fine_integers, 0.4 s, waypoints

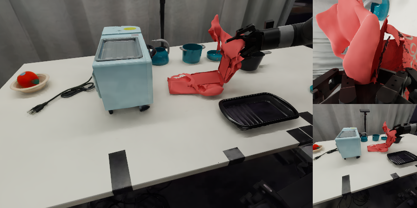R 635 -103 181, 58 78 -22, -9 -21 -97, 20. Camera 150 406 405, 73 -28 -63, -38 -92 -3
63502,-10259,18119,-17459,5264,-4916,2011

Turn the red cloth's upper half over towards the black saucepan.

62474,-12226,18212,-15992,4868,-5328,28
